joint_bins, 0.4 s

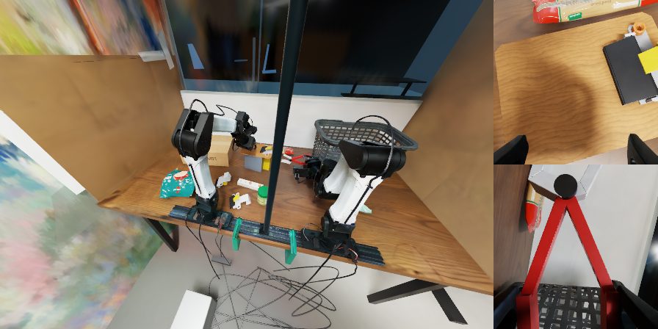R joints 5 96 13 78 -15 -99, 367 -172 151, 93 34 -10, 3 19 98, 68. L joints -11 89 65 -26 7 6, 408 149 177, 60 -24 -76, -36 -93 1, 70. Camera -296 9 621, 76 17 -63, 22 -98 0

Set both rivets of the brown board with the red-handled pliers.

139 117 126 109 151 152 156 154 132 134 118 139 143 163
